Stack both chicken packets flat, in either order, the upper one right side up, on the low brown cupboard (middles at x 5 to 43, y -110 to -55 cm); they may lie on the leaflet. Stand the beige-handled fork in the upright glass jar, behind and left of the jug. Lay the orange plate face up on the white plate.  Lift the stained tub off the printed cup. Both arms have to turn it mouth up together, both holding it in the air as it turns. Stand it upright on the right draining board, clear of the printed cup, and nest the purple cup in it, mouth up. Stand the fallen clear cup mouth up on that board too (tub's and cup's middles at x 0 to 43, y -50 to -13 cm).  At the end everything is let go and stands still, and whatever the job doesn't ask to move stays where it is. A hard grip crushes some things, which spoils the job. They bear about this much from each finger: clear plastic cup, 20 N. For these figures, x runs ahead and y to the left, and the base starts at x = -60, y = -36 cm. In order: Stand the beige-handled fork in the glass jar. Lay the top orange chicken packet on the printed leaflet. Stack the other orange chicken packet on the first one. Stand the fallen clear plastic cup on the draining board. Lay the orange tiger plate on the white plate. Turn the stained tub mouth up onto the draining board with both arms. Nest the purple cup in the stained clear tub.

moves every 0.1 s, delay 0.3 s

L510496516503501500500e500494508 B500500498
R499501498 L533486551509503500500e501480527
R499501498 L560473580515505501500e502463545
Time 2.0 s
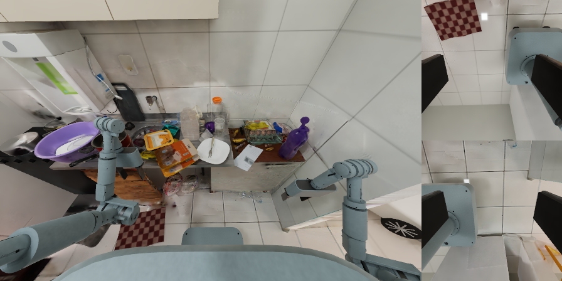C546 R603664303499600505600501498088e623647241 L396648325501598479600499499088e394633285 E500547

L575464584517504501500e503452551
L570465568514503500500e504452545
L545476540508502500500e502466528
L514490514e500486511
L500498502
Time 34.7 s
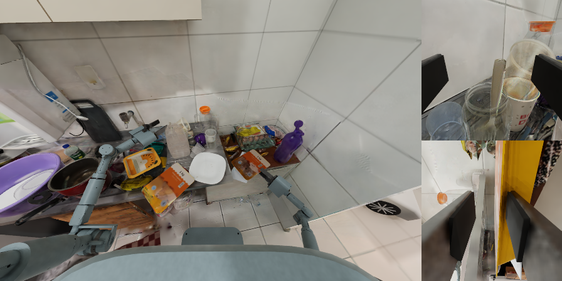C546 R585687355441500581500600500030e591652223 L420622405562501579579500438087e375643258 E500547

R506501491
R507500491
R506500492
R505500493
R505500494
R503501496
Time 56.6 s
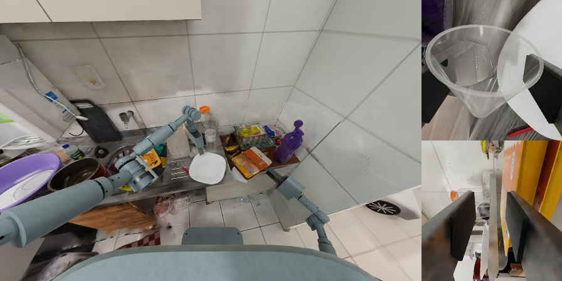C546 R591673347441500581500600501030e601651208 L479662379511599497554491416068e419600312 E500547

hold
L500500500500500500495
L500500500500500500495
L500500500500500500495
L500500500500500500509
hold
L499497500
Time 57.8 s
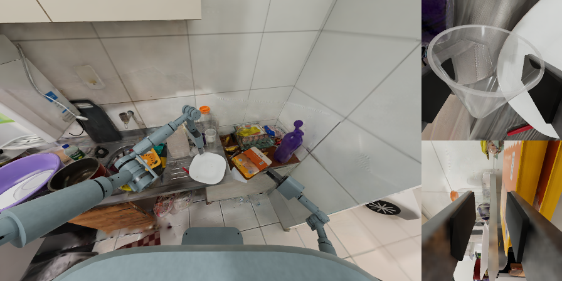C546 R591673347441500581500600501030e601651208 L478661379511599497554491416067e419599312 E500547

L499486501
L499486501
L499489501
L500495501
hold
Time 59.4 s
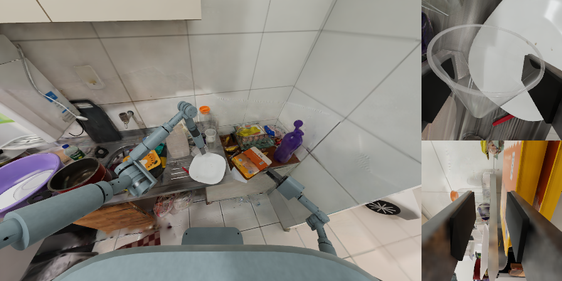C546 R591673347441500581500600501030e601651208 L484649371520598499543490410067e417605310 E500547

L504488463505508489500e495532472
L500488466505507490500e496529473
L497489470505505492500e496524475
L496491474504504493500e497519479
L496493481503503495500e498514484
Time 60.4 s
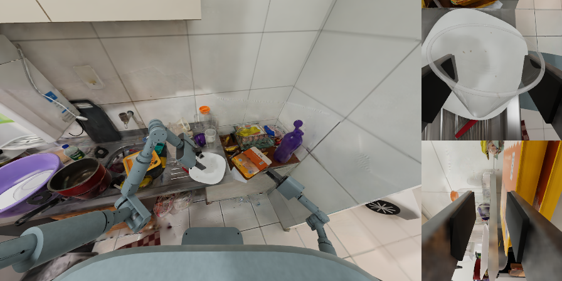C546 R591673347441500581500600501030e601651208 L488639339549587505516497401067e413633286 E500547

hold
L503499501500499497500e502504495
L509498505499495486500e504515479
L508497512500490475500e506527458
L496498521501484470500e509533440
L475503528503477470500e511532429
L452510531504472474500e512527424
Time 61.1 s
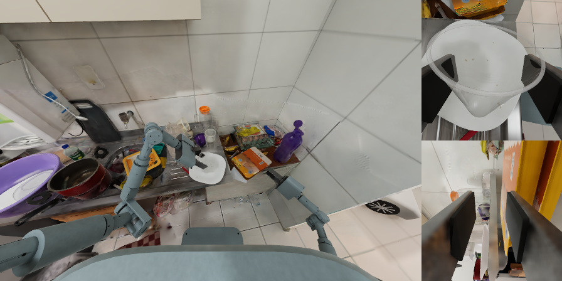C546 R591673347441500581500600501030e601651208 L491638342562578509521495402067e414637279 E500547

L435519525504472481500e512518429
L435521516503476489500e510511442
L456517506501484495500e506505464
L484508500500494498500e503502485
L498502498
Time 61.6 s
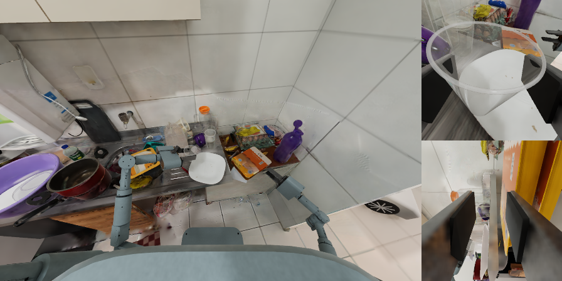C546 R591673347441500581500600501030e601651208 L469641357577541548558486419066e419650245 E500547

hold
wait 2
L500506500
L500512500
L500514500e473505491
L499514500e466505491
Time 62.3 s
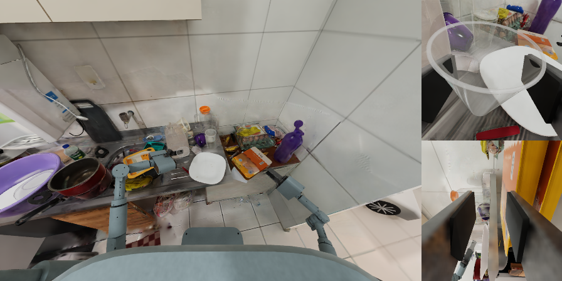C546 R591673347441500581500600501030e601651208 L461644358574538556564485425066e420652237 E500547

L498517498
L500511499
L500507499e482501497
L500508499e478501496
L499510499
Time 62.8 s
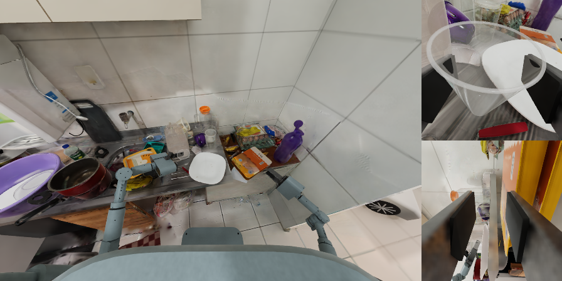C546 R591673347441500581500600501030e601651208 L461650358574538556565485425066e412653233 E500547

L499507500
L500503500499500501514
L500501500499500501511e494500500
Le494500499
hold
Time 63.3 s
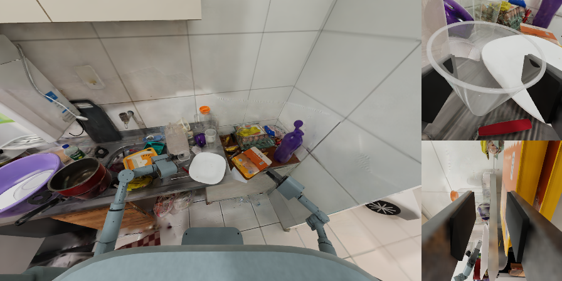C546 R591673347441500581500600501030e601651208 L461654358574538556565484425071e407653232 E500547

hold
hold
L496497497
L492493494
L491493493
L491493493e488500494
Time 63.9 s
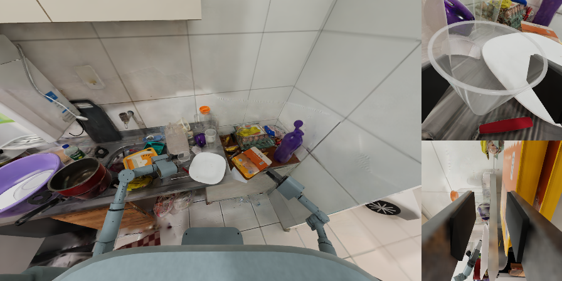C546 R591673347441500581500600501030e601651208 L461654358574539555565485425078e405653232 E500547

L494490496e489500498
L497488498
L497487499
L497486499
L498488499
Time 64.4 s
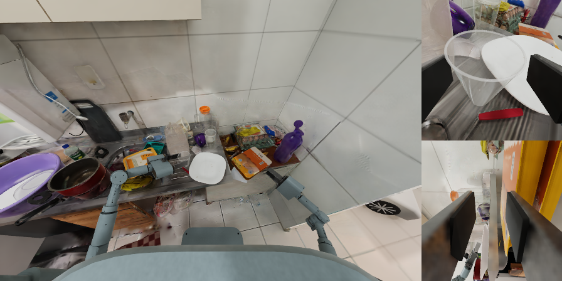C546 R591673347441500581500600501030e601651208 L457649355574539555564484425078e401653231 E500547

L499488500501500500495
L499487500500500500495
L500486500500499500495e643474534
L501482502501498499495e628471535
L509482501499500494495e552482519
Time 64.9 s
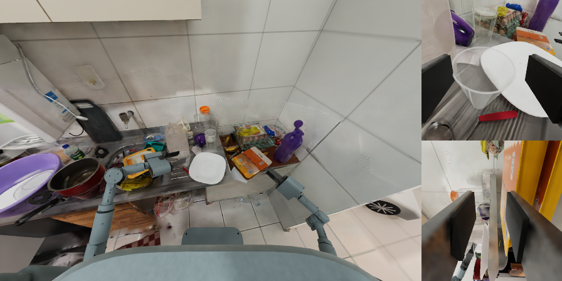C546 R591673347441500581500600501030e601651208 L456643354574539555564485425075e400653233 E500547

L501494502500500498495
L500499501500500500495
L500500500500500500495
L500500500500500500495
L500500500500500500495
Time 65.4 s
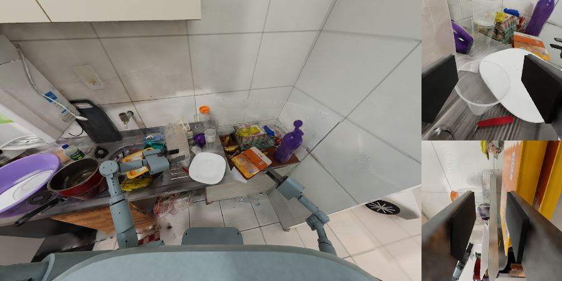C546 R591673347441500581500600501030e601651208 L456638354575538554563484424065e437646244 E500547

L500499500500500500495
L500500500500500500495
L500500500501500500495
L500500500500500500495
L500500500500500500495
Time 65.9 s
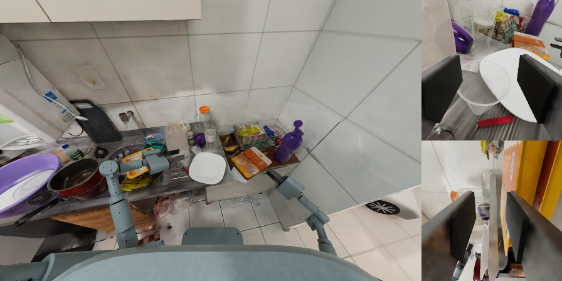C546 R591673347441500581500600501030e601651208 L456638354575538554563484424056e437646244 E500547

L500500500500500500495
L500501500500500500495
L500499500500500500495
L500500499500500500495
L500500500500500500495
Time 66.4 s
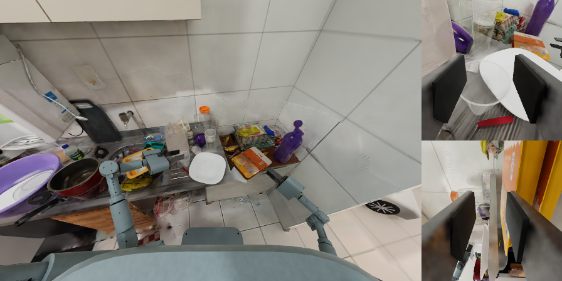C546 R591673347441500581500600501030e601651208 L456638354575538554563484424047e437646244 E500547

hold
hold
hold
hold
L504496501501502501500e497500504
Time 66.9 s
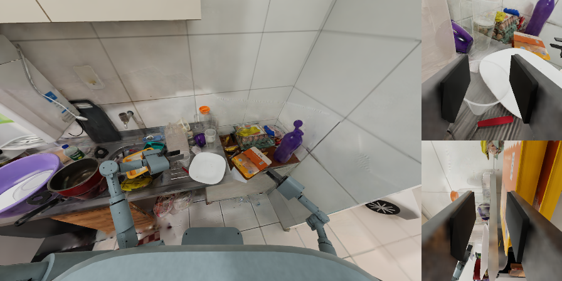C546 R591673347441500581500600501030e601651208 L456638354575538554563484424040e436646245 E500547

L514485501503508503500e487501515
L525472500505515506500e475501531
L532465496506521510500e464497546
L532467489506526515500e454491557
L524474483505527521500e447482565
L508485479504526528500e442471568
L489497479503524533500e440460567
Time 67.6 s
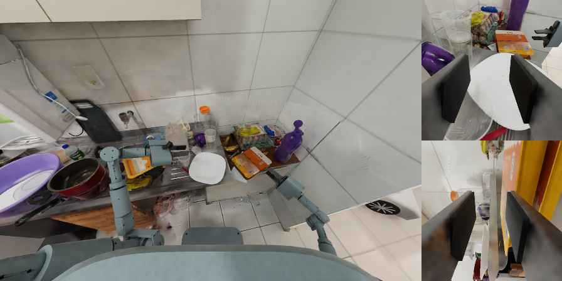C546 R591673347441500581500600501030e601651208 L468626352582544536542496409040e424644259 E500547

L468504483501519536500e441452561
L448507489500513538500e443445553
L436505495500508537500e448443543
L432500499500504534500e455445532
L435495500499501529500e463451523
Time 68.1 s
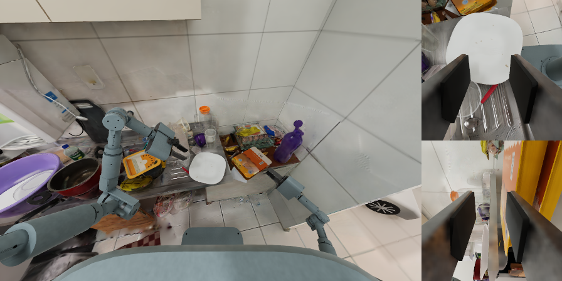C546 R591673347441500581500600501030e601651208 L464623341552585504496507400040e395626292 E500547

L449493501499499521500e473463514
L470494502500499512500e484478507
L489497501501500504500e494492502
L498500500
hold
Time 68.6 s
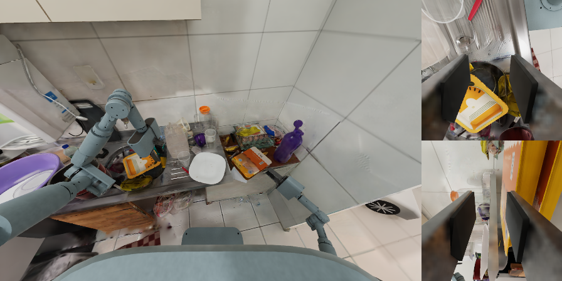C546 R591673347441500581500600501030e601651208 L433623339503600500489500401040e375602306 E500547

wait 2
R498499501499499500500e501500501
R493494501499497501500e502500503
R486487502498495501500e502501504
R480482502497493500500e502501505
R476477501496492500500e502501507
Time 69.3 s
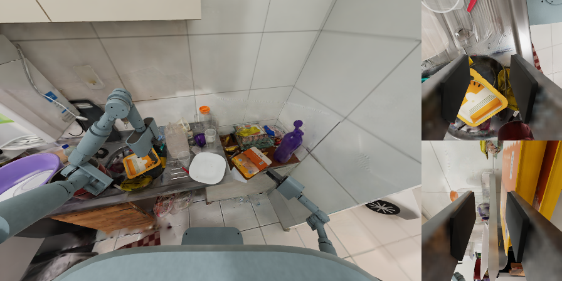C546 R590672347440500580500600500030e602651208 L431623339501600500489501401040e373600307 E500547

R474476501494491499500e503501508
R472476500493491498500e504501510
R473476498492492497500e504501510
R474478496491493496500e504501511
R478480497491494496500e504501511
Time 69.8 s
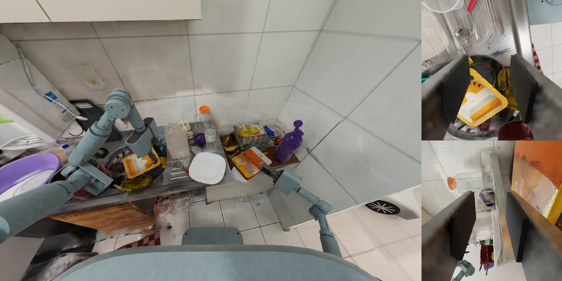C546 R578662348429507570500599490030e603651211 L431623339501600500489501401040e373600307 E500547

R481482497491496495500e504501512
R485484497490499494500e504501510
R489486496491500495500e504501509
R492488497493501495500e503500508
R495490499494503495500e503500507
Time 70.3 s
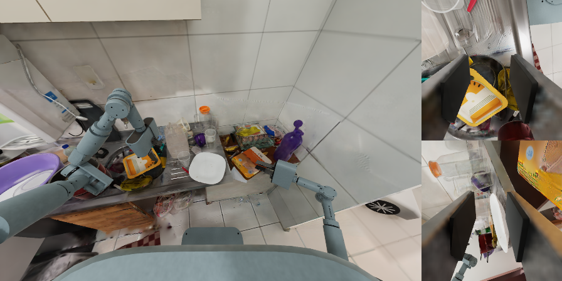C546 R565651346423525559509595471030e605652217 L431623339501600501489501401040e373600307 E500547

R497492499495503496500e502500506
R499494499496502497500e502500505
R500496499e501500503
R500498500e500500500
hold
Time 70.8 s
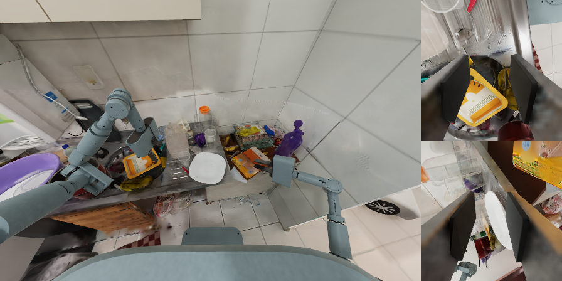C546 R562646344428539558515590458030e606652220 L431623339501600501489501401040e373600307 E500547

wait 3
R496501501499500500500e498500501
R486502502497500501500e495501506
R473503503494499502500e491502512
R460504504492497502500e487502520
R449503505491497502500e483501526
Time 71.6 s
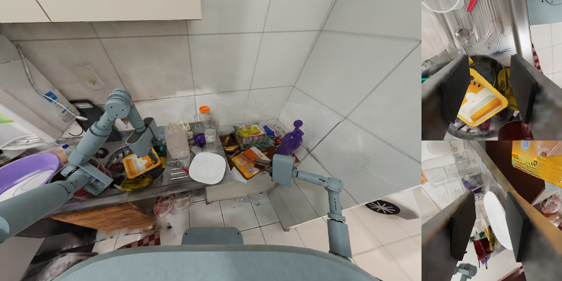C546 R562646345429541557516589457030e607652222 L431623339501600501489501401040e373600307 E500547

R440502505489497501500e480500531
R433501504488496499500e478499537
R430498502489497497500e476496540
R429497500489498495500e475494541
R431496499490499493500e474491543
